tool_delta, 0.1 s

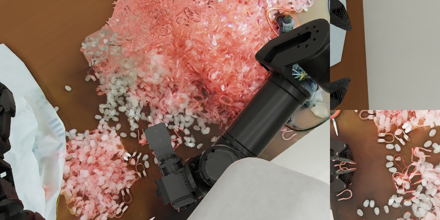R 26 1035 25, 0 100 0, 92 0 38, 16. L -393 800 217, -41 29 87, 90 -2 43, 92. Camera 1069, 0 98 21, 100 0 0

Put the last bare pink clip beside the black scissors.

R480479500500500484496
